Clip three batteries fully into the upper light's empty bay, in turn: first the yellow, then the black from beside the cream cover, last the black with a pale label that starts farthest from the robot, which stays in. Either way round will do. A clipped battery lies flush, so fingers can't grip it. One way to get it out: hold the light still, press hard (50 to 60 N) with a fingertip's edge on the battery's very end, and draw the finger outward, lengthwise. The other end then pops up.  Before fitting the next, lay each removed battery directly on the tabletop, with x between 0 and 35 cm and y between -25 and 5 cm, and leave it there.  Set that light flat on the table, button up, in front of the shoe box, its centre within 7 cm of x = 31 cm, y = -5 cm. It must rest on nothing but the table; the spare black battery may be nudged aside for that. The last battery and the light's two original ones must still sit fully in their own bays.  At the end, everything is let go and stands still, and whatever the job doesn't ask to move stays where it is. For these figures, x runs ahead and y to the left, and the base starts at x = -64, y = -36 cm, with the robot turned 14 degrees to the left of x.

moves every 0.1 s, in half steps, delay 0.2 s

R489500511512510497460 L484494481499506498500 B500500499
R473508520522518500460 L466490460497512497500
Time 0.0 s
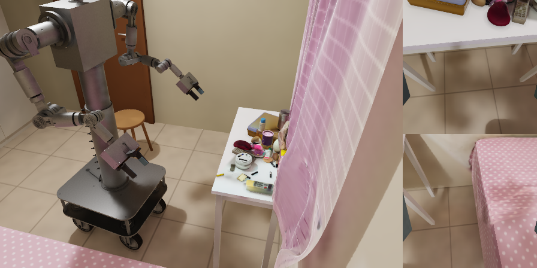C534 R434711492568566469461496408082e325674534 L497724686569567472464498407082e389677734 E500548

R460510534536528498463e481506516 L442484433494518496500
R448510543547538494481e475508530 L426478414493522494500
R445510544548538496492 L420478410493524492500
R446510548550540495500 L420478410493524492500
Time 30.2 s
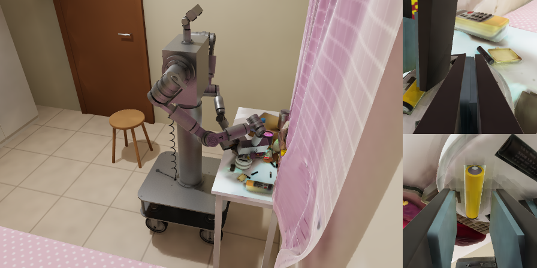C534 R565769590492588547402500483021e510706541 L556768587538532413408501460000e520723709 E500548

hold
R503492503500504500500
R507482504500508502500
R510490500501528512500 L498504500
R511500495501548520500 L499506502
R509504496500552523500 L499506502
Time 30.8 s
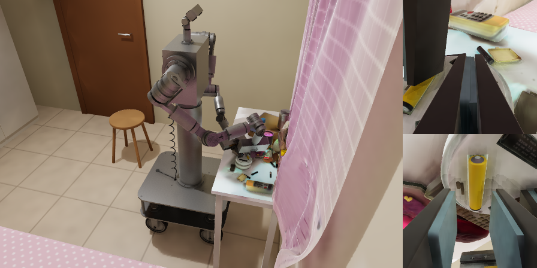C534 R565767590492588547401497489021e510706541 L556768587538532413408500460000e520723709 E500548

R509504496500552523500 L499506502
R511504495501552522500 L499508502
R511504495501552522500 L499508502
R509504496500552523500 L499508502
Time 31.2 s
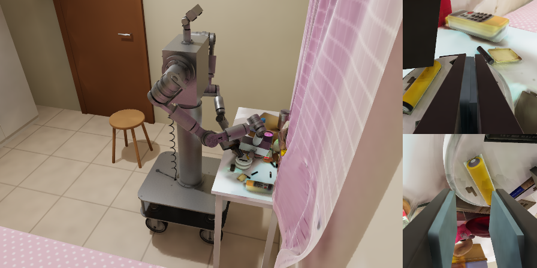C534 R568767589497587549407480530021e509707542 L555768587538531413408501460000e521723709 E500548

R509506496500552523500 L499508504e489502499
R508504498500540516500 L499508504e488504501
R506502499501528512500 L499508504
R502502500500514506500e500498492 L499508502
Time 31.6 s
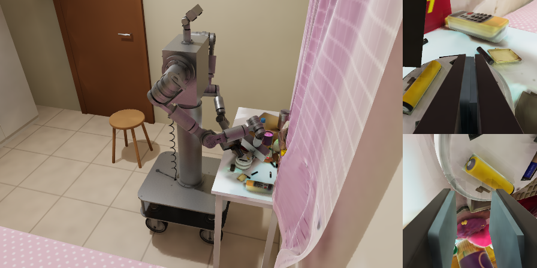C534 R570768588502587550430465563021e507709543 L556768587538531413408501460000e520723708 E500548

Re501498489 L499508502
L499506502
L499506504
L499506504
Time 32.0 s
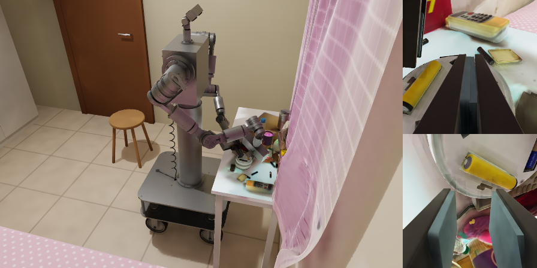C534 R571768588503587549438463569021e507709542 L556768587538530413408501460000e520723708 E500548

L499508502
L499508502
L499506502
L499506502
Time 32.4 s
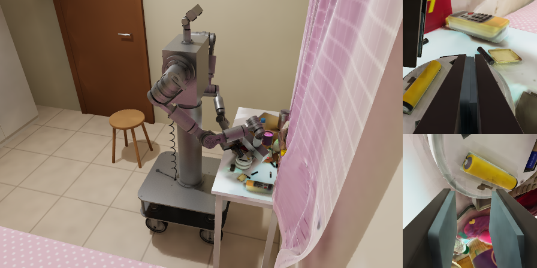C534 R571768588503587549438463569021e507709542 L556768587538531413408501460000e520723708 E500548

L499506502
R500506500500500500520 L499508502
R500514498500498500520 L499508504
R500516498500498500506 L499506504
R500514498 L497508503
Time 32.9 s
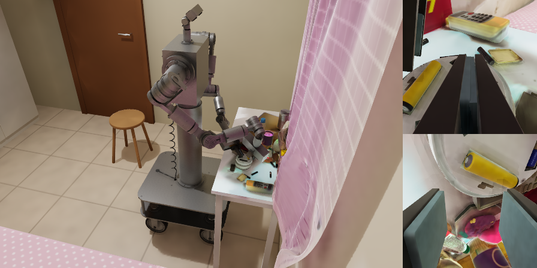C534 R571769588503587549438463569037e507709542 L556768587538531413408501460000e520723708 E500548

R500512498 L499508502
R500508498 L499506502
R500508500 L499506502
R500508500e504494493 L499506502
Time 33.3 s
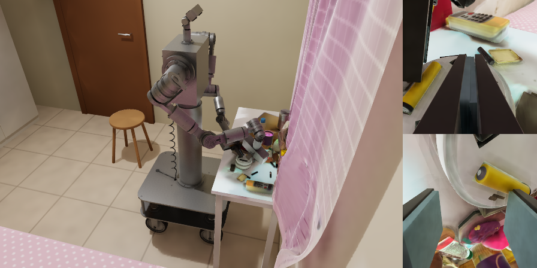C534 R571771587503587549438463569040e507709542 L556768587538530413408501460000e520723708 E500548

R498508500e506494490 L499506502
R499508496 L497508505
R500506498 L499508504
R500502500 L499506502
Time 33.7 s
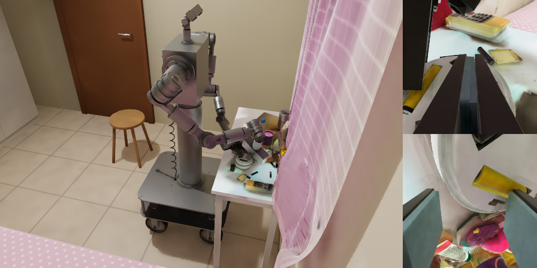C534 R571772588503587550437462568040e507709541 L556768587538531413408501460000e520723708 E500548

R500494498 L497506503
R500488498 L499508502
R501488489 L499508502
R503490481 L499506502
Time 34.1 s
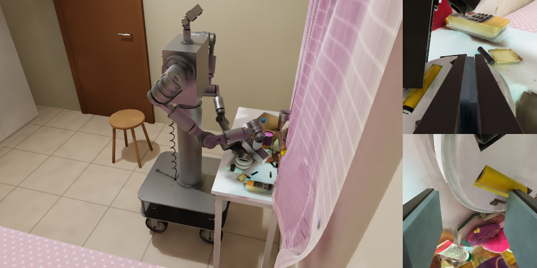C534 R571772587503587550437463568040e507709541 L556768587538531413408501460000e520723708 E500548

R503496479 L499506502
R505500480 L499508504
R503502489 L497508505
L497506503
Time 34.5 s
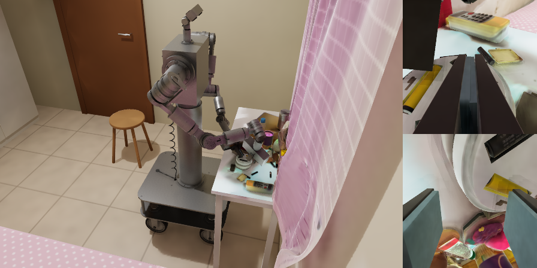C534 R571771584502587549437463569040e507708539 L556768587538531413408501460000e520723708 E500548

L499506502
L499508502
L499506502
L499506502
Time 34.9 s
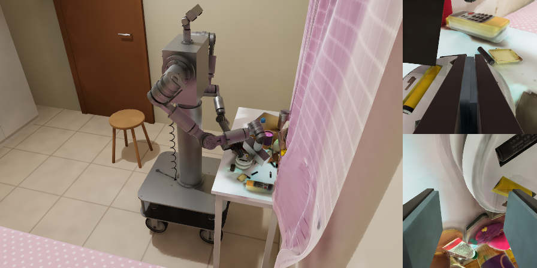C534 R571771583502587549437463569040e507708538 L556768587538531413408501460000e520723708 E500548

L499508502
L499506502
L499506502
L499508504
R500504500 L497508505
R501510498 L497506503
R501510498 L499506502
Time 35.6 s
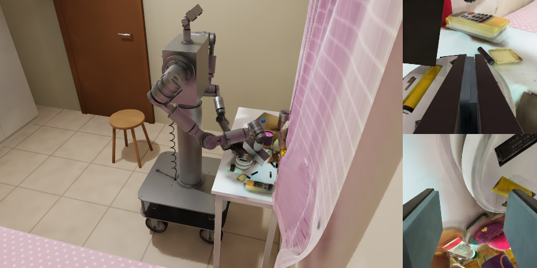C534 R571771583502587549437463569040e507708538 L556768587538531413408501460000e520723708 E500548

R500506500 L499508502
R500506500 L499508502
R500506500 L499506502
R501506498 L499506502
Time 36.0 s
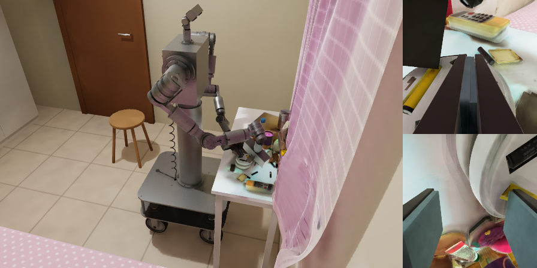C534 R572772582502587549437463569040e508708538 L556768587538530413408500460000e520723708 E500548

R501506496 L499506502
R500506494 L497508503
R500506492 L497508503
R502508493 L497506503
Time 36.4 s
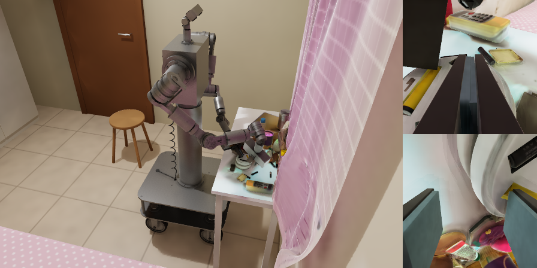C534 R572773582503586550438462568040e508707538 L556768587538531413408500460000e520723708 E500548

R502508491 L499506502
R500506492 L499508502
R499506490 L497508503
R501506489 L497506503
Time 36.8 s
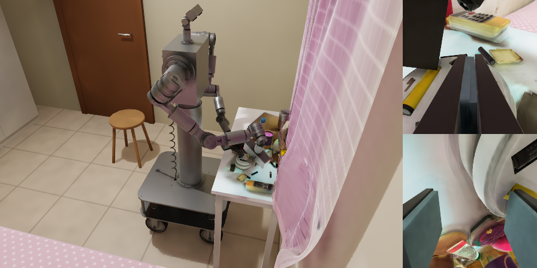C534 R572773582503586551438461568041e508707538 L556768587538531413408501460000e520723708 E500548

R501506489 L497506503
R500506492 L497506503
R500506494 L497506503
R500504494 L497508503
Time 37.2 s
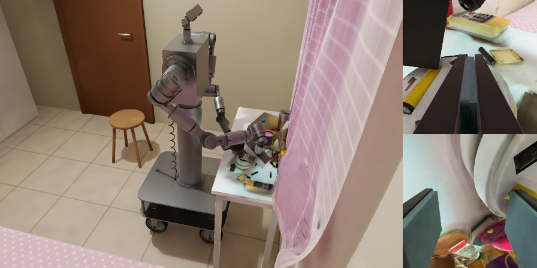C534 R573773582503585552438461568042e508707538 L556768587539531413409501460000e520723708 E500548

R499504494 L499508502
R499504494 L499506502
R500504494 L497506503
R500504494 L497508503
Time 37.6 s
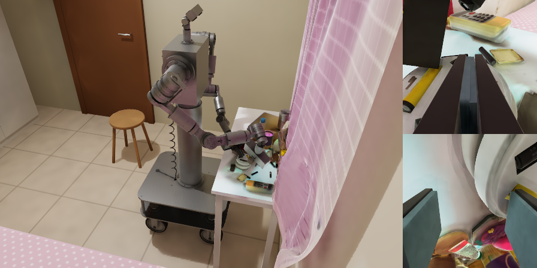C534 R573773581503586552438461568042e508707538 L556768587539531413409501460000e520723708 E500548

R499504494 L497508503
R499506494 L499506502
R500506492 L499506502
R500506490 L497508503
R500506490 L497508503
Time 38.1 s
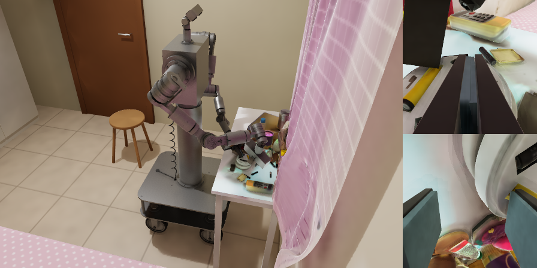C534 R573773581503586552438461568042e508707538 L556768587539531413409501460000e520723708 E500548

R501506489 L497506503
R500506492 L497506503
R498506492 L497506503
R500504492 L499506502
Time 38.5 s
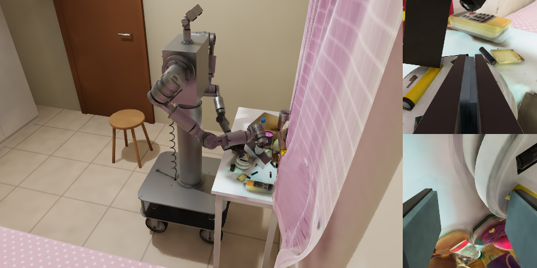C534 R573773581503585552438460568042e508707538 L556768587539531413409500459000e520723708 E500548

R500504492 L499508502
R500506494 L497508503
R500506494 L497506503
R498504492 L497506503
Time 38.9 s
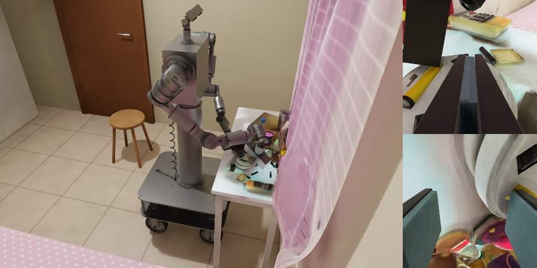C534 R573773581503585552438460568042e508707538 L556768587539531413409501460000e520723708 E500548

R498504492 L497506503
R499506494 L499506502
R500506494 L497508503
R500506494 L496508501
